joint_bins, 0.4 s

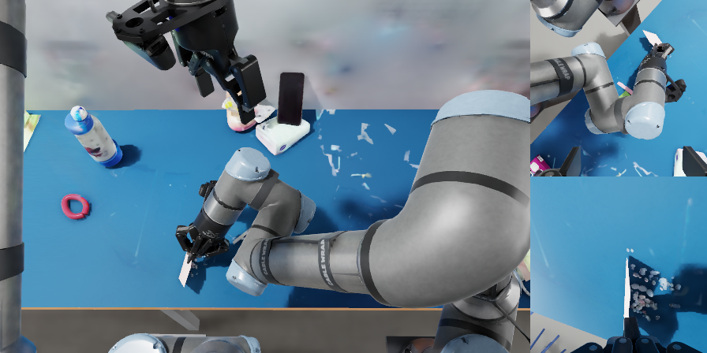R joints -26 -115 -120 -16 122 72, 243 242 49, -35 47 -81, -14 -88 -46, 2. L joints -89 -80 -73 -126 83 -134, 327 119 492, -15 -12 -98, 70 69 -19, 88. Camera -19 59 913, 49 1 -87, 1 -100 -1

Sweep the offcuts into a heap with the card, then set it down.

123 134 122 117 132 110 1 128 128 128 128 128 128 255
